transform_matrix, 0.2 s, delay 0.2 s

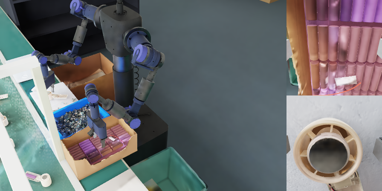R 474 -215 42, 6 -8 -99, -82 -57 0, 90. L 416 489 136, 2 3 -100, 4 -100 -3, 90. Camera 822 1504 1324, -45 -64 -63, -82 58 0
right matrix: 0.565 -0.823 0.060 0.474 -0.819 -0.568 -0.083 -0.215 0.103 -0.002 -0.995 0.042; gripper: 0.090
left matrix: 0.999 0.037 0.016 0.416 0.037 -0.999 0.027 0.489 0.017 -0.027 -0.999 0.136; gripper: 0.090

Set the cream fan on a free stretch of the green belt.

right matrix: 0.558 -0.827 0.060 0.475 -0.823 -0.561 -0.084 -0.215 0.103 -0.003 -0.995 0.042; gripper: 0.080
left matrix: 0.999 0.037 0.016 0.417 0.037 -0.999 0.027 0.487 0.017 -0.027 -0.999 0.136
